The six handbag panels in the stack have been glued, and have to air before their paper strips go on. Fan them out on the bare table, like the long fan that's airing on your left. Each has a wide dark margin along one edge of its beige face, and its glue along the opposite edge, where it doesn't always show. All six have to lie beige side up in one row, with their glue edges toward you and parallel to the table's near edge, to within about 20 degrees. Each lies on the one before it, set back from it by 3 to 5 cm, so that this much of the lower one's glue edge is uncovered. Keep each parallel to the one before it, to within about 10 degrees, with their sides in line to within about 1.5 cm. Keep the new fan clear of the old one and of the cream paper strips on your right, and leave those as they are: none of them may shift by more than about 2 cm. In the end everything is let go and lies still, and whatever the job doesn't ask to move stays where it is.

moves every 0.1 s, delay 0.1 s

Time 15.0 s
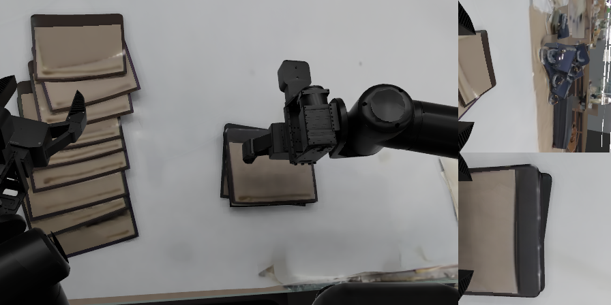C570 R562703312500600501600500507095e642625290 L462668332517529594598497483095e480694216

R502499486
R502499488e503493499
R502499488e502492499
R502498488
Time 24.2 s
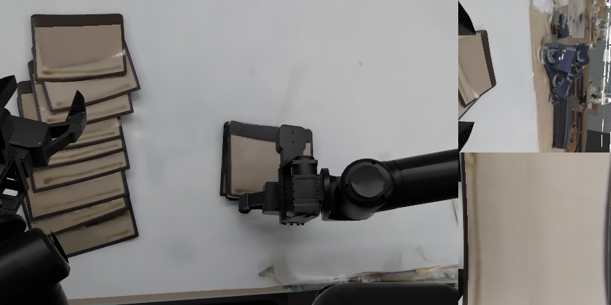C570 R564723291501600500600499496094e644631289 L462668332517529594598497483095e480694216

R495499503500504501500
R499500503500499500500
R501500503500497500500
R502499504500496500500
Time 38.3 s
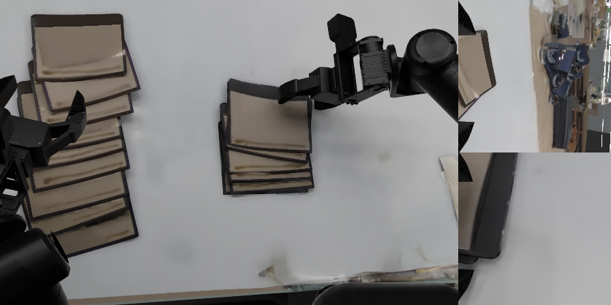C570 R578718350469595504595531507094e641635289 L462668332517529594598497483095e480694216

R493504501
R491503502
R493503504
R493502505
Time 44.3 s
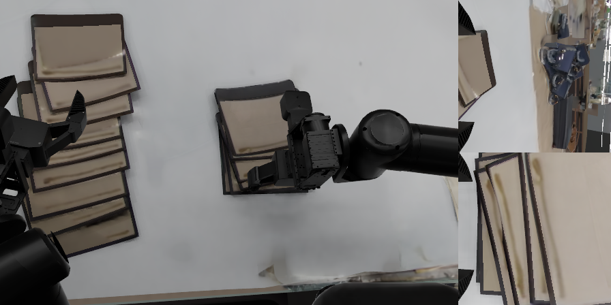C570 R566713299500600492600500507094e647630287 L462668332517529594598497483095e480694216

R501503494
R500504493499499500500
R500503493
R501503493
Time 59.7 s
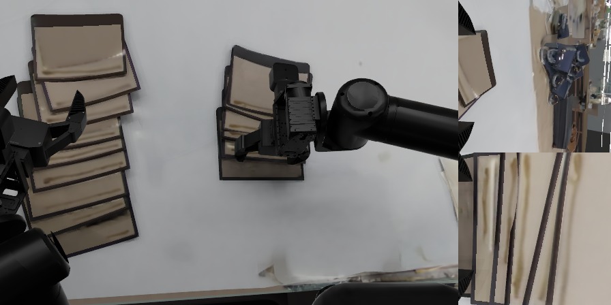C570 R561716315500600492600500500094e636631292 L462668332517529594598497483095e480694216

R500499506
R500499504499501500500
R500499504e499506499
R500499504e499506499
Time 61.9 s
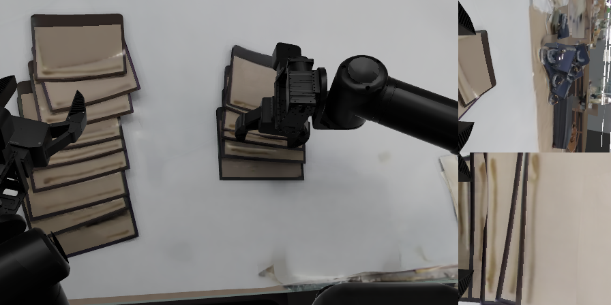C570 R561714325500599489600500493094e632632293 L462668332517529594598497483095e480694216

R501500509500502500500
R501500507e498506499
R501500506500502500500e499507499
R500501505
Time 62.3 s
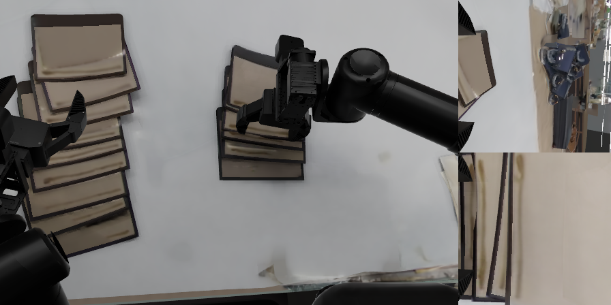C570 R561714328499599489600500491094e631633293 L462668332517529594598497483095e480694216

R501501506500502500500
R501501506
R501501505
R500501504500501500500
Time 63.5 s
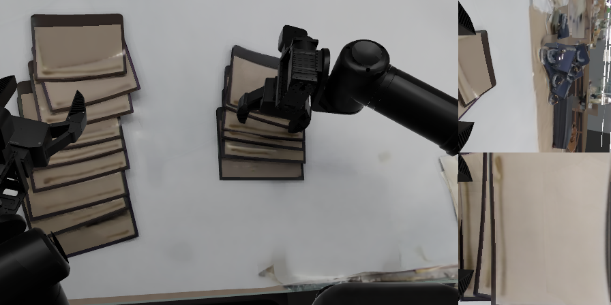C570 R561714334498599489599500486094e629635293 L462668332517529594598497483095e480694216

R502501504
R500501504500501500500
R500501502
hold
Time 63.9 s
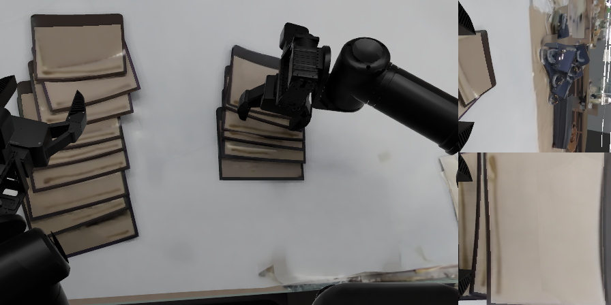C570 R562714335498599489599500485094e628635293 L462668332517529594598497483095e480694216

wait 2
R500505500
R500510499500500501500
R500509499
R501506499
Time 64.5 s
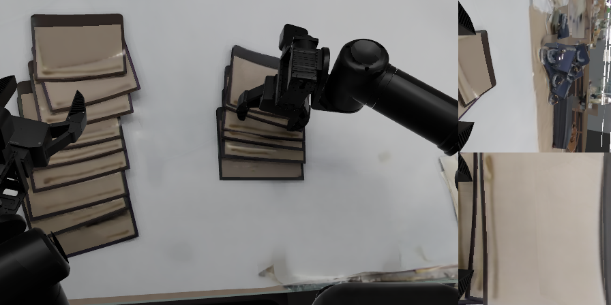C570 R561716335497599489599501485094e628636293 L462668332517529594598497483095e480694216

R502504503
R502504506500501500500
R503503510
R504503512500502499500
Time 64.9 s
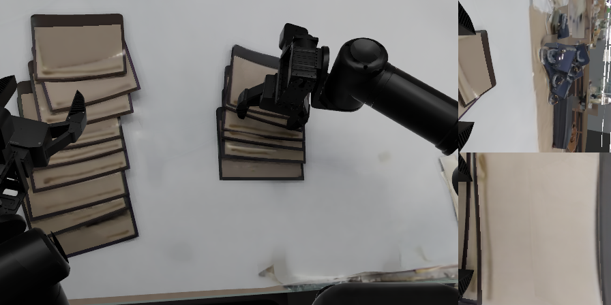C570 R562717337497599489599502484094e626637293 L462668332517529594598497483095e480694216

R504503514e489506501
R504503514e487506501
R502502509
R501500502
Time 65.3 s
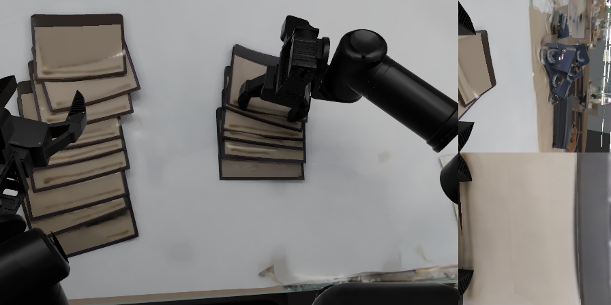C570 R563717342497599490598501482094e623638294 L462668332517529594598497483095e480694216

R500498497
R499495492500499499500
R499492490500498499500
R498491490
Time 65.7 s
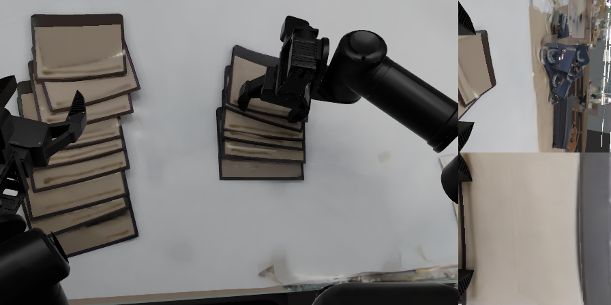C570 R562716340498599489599500483094e624638294 L462668332517529594598497483095e480694216

R499494493
R500498494500499500500
R500499494
R500500495
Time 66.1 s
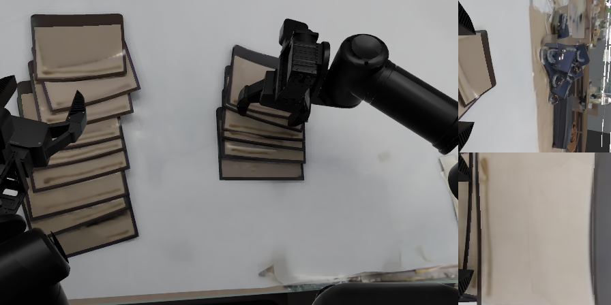C570 R562714337498599490599500485094e627637293 L462668332517529594598497483095e480694216

R500500495500499500500
R500501495
R500501496
R500501496500499499500
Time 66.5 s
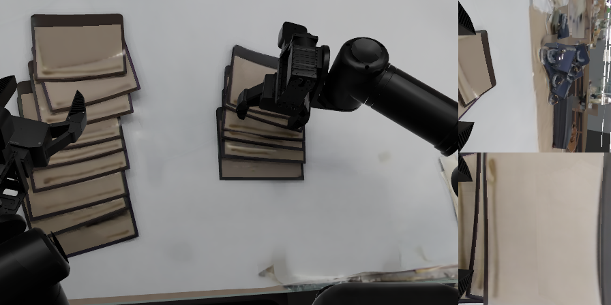C570 R561714335498599490599501486094e628637293 L462668332517529594598497483095e480694216

R501501497
R501501497
R501501496
R501501496
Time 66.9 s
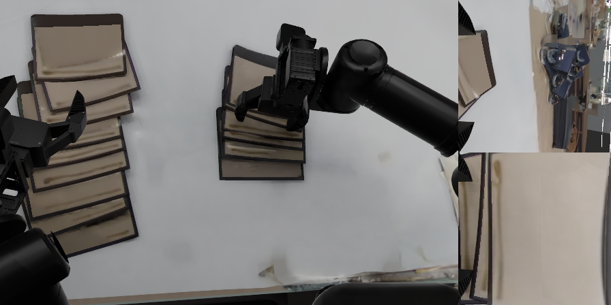C570 R560714334498599490599500487094e628637293 L462668332517529594598497483095e480694216

R501502496499499500500
R501502496
R501502496
R501501496
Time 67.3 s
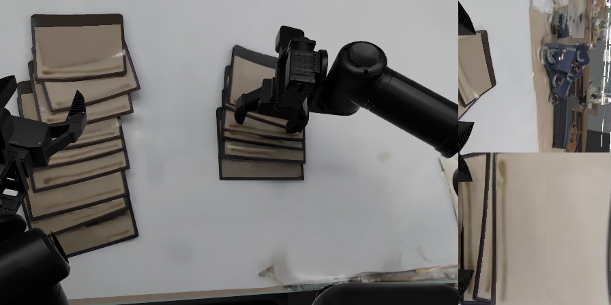C570 R560714333498599489599500488094e628637293 L462668332517529594598497483095e480694216

R501501497
R502501498
R502502499
R502502499
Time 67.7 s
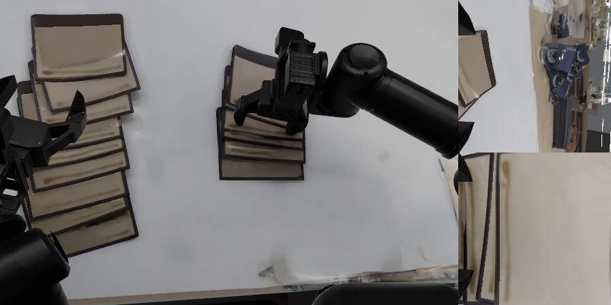C570 R560714332498599489599500488094e629637293 L462668332517529594598497483095e480694216

R502502499
R502501500
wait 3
R501502501
R502502503
R501502504501501500500
R500502503
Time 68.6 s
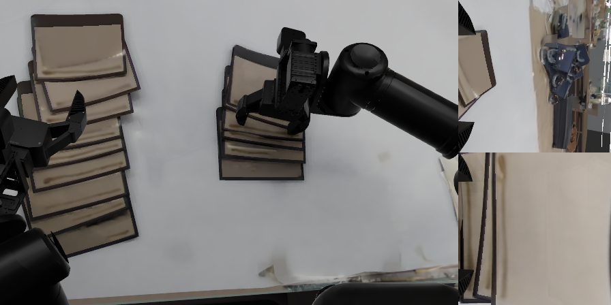C570 R561715333499599489599500487094e629637293 L462668332517529594598497483095e480694216

R500502502500501501500
R500502503
R501502503
R500501503500501500500
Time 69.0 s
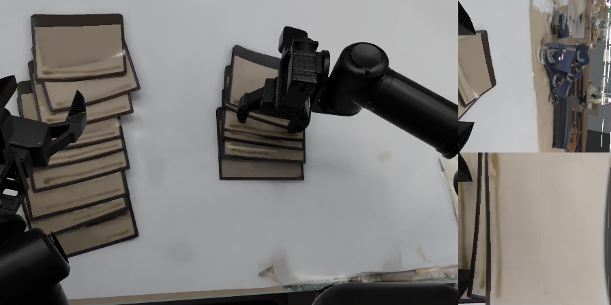C570 R562715334498599490599500485094e629638293 L462668332517529594598497483095e480694216

R499502501
R498503501
R498504500
R499504500
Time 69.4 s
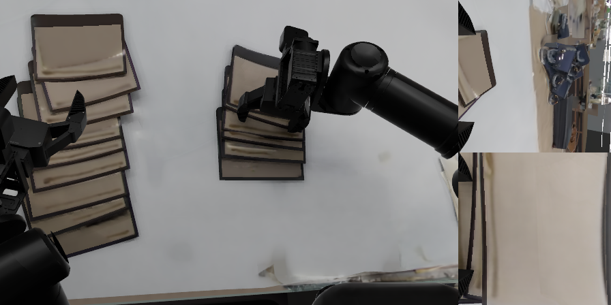C570 R562716335498599489599500484094e628638293 L462668332517529594598497483095e480694216

R499503500
R499502500
R498502500
R498502500
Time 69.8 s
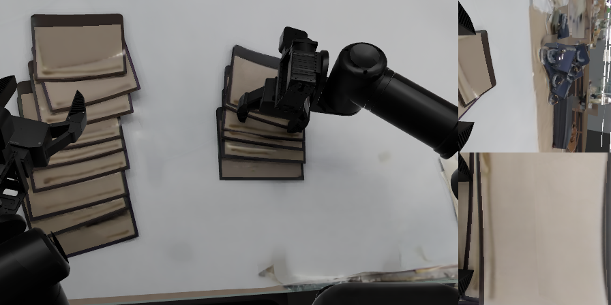C570 R562717335498599489599500484094e628638293 L462668332517529594598497483095e480694216

hold
hold
hold
R499501503500500501500
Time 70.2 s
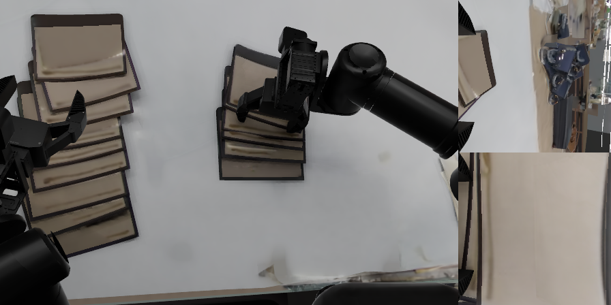C570 R562717335498599490599500484094e628638293 L462668332517529594598497483095e480694216

R500501506
R502500511500502501500
R502500514
R502500511
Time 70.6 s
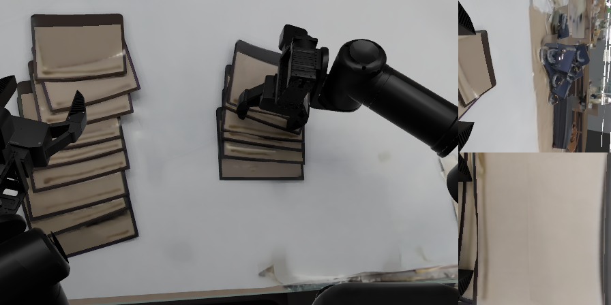C570 R562718338497599489599502484095e626638293 L462668332517529594598497483095e480694216

R502499511
R503500514
R503500512
R502498504
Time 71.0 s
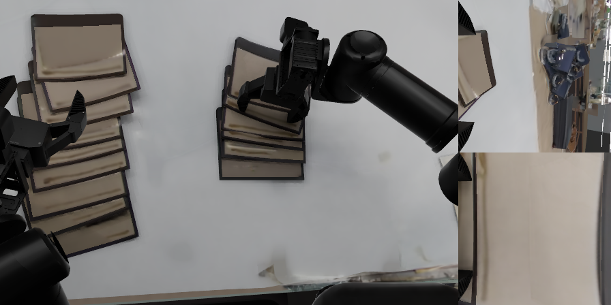C570 R563718342496599489599502483095e623638294 L462668332517529594598497483095e480694216

R500495497501501499500
R499492493500499499500
R497489491500498499500
R497488492
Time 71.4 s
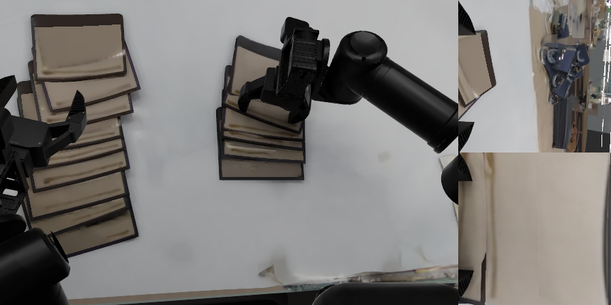C570 R563716340498599489599500484095e625638294 L462668332517529594598497483095e480694216

R497492492501499500500
R498495494
R498497495500499500500
R499498495
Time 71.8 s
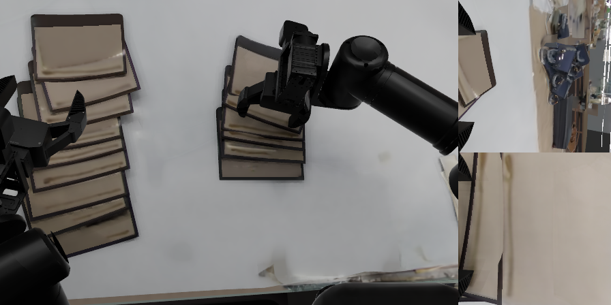C570 R562715336499599489599500485095e627637293 L462668332517529594598497483095e480694216

R499498495
R499499496500499500500
R499499496
R499499496
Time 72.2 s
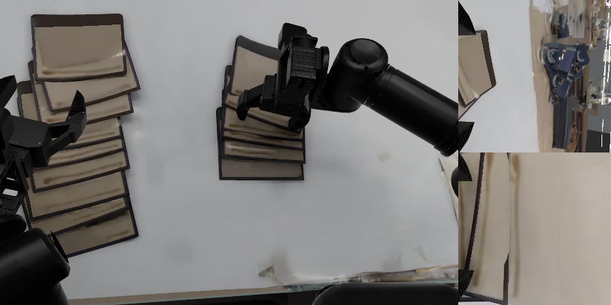C570 R561714335499599489599500486095e628637293 L462668332517529594598497483095e480694216

R499499496
R500499497
R500499497500499500500
R500499497
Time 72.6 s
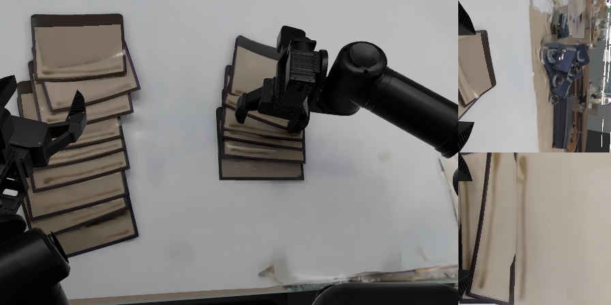C570 R561714333499599489599500487095e628637293 L462668332517529594598497483095e480694216

R500500497
R500500497
R500500497
R500499496500499500500
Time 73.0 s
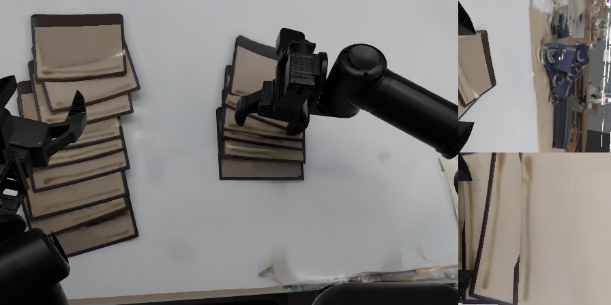C570 R560714332499599489599500487095e629637293 L462668332517529594598497483095e480694216

R500499496
hold
hold
hold
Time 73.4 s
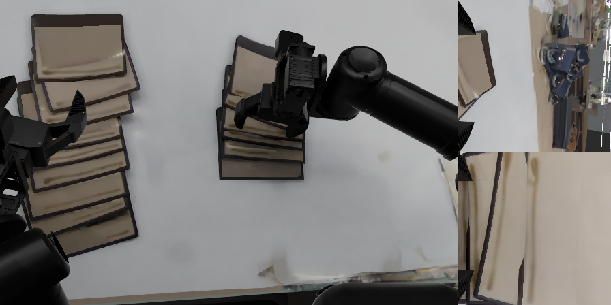C570 R560714331499599489599500488095e630637292 L462668332517529594598497483095e480694216

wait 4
R502504496502499500500
R505507492503499500500
R506509488503498500500
R503505492
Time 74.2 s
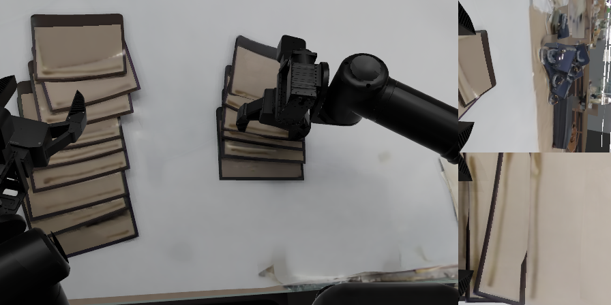C570 R562716329500600493599500489095e633638291 L462668332517529594598497483095e480694216

R500504496
R499505499
R500505499
R500503500
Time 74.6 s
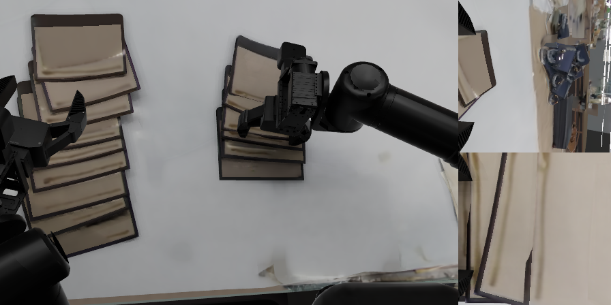C570 R563718327500600493599500490095e634638291 L462668332517529594598497483095e480694216

R501501504e499494502
R502500507e498493503
R504499511
R506499512
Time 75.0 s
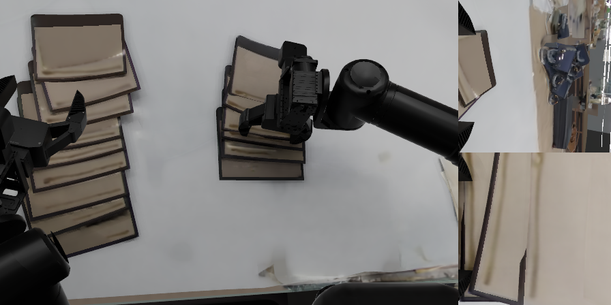C570 R564719330500600493599500490095e634637291 L462668332517529594598497483095e480694216

R504499508
R504499508
R505500510
R504499508
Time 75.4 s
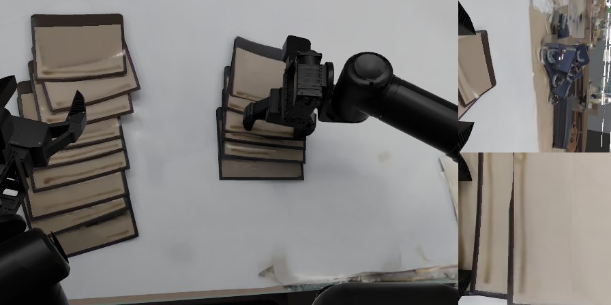C570 R567719333500600493600500490095e633637292 L462668332517529594598497483095e480694216

R499497501
R496495495500500499500
R494492492499499500500
R492490492
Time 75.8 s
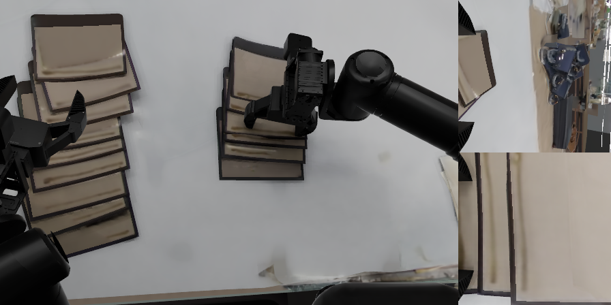C570 R566717332500600492600499490095e633636292 L462668332517529594598497483095e480694216

R492490492499499501500
R493492495
R496495496500499501500
R496497496
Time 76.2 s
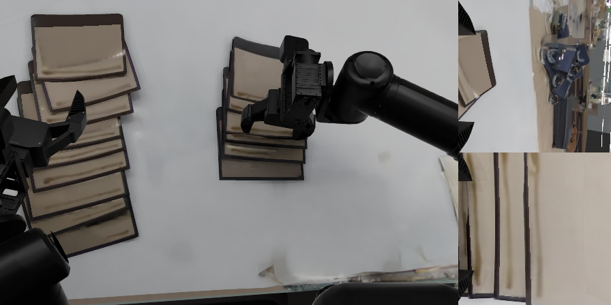C570 R564715329500600491600499492095e633636292 L462668332517529594598497483095e480694216

R496497495499499501500
R496498496
R496498496
R496498496
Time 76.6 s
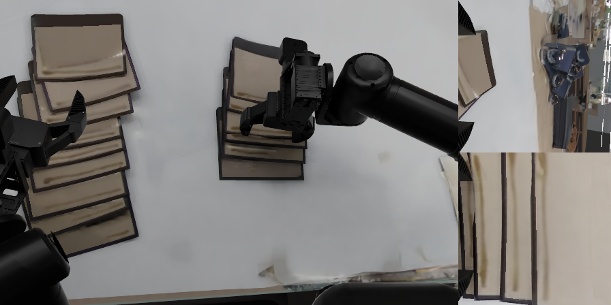C570 R563715327500600491600500492095e633636292 L462668332517529594598497483095e480694216

R497499496500499500500
R498499497
R497499497
R497499497
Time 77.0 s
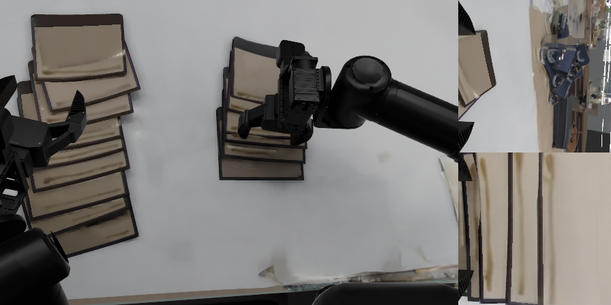C570 R562715326500600490600500493095e634636292 L462668332517529594598497483095e480694216

R498499496500499501500
R498499496e500495501
R498500497e499495502
R498499498499499500500
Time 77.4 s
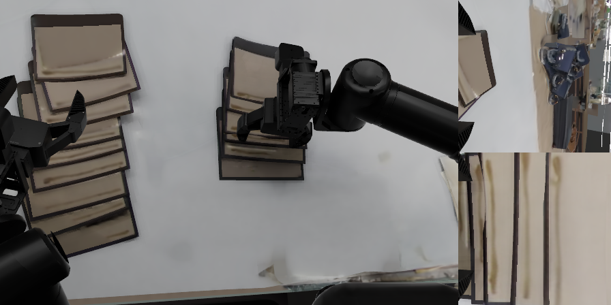C570 R562715324499600490600500494095e634635292 L462668332517529594598497483095e480694216

R498499497
R497499497
R497499497
R499499498
